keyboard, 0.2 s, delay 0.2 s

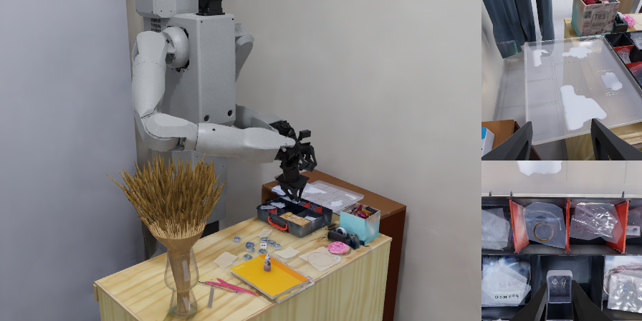R 198 798 1785, 18 96 20, 70 1 -71, 19. L 279 761 2035, 48 44 -76, -84 -1 -54, 51. Base. Camera 884, 0 34 94, 100 0 0

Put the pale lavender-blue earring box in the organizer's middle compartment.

R> d1 f5 s1 x4 L> x1
